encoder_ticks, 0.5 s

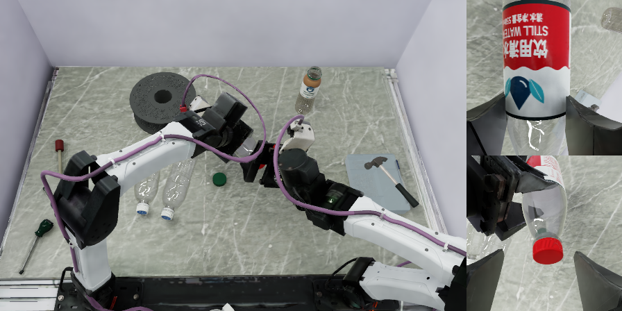R joints 49 63 41 -5 24 39, 267 -73 185, 84 35 -41, 17 -89 -42, 76. L joints -45 106 86 -34 -14 -87, 354 -31 140, 58 -23 -78, 54 -61 58, 54. Camera -176 13 948, 52 -3 -86, -2 -100 2
2602,2764,2516,1994,2316,2488,76,1542,3255,3027,1660,1889,1062,54

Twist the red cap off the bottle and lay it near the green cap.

2583,2767,2485,2036,2291,2479,41,1543,3254,3031,1657,1891,1063,41
